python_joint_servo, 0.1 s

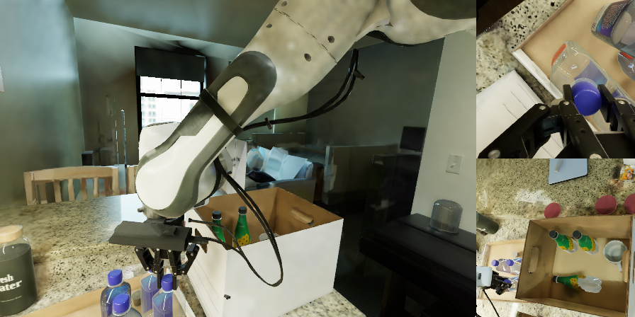R joints 52 23 -12 -118 5 141 73, 449 385 180, 1 -1 -100, 57 82 0, 30. Camera -7 479 549, 86 -48 -19, -48 -87 4
arm.servo_j([0.913, 0.401, -0.202, -2.061, 0.092, 2.468, 1.275])
arm.gripper.move(0.030)

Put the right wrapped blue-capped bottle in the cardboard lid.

arm.servo_j([0.897, 0.427, -0.184, -2.045, 0.108, 2.473, 1.276])
arm.gripper.move(0.000)
